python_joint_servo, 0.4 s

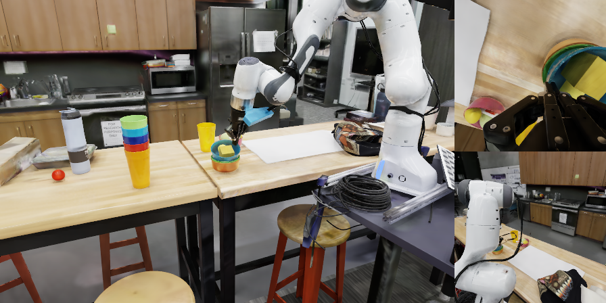R joints 17 21 26 -125 -46 148 66, 445 393 108, 28 -3 -96, -21 97 -9, 3. Camera -532 1053 510, 79 -50 -35, -54 -84 -1
arm.servo_j([0.292, 0.365, 0.462, -2.184, -0.808, 2.588, 1.156])
arm.gripper.move(0.003)

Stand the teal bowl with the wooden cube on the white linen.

arm.servo_j([-0.035, 0.378, 0.712, -2.154, -0.225, 2.530, 0.581])
arm.gripper.move(0.000)
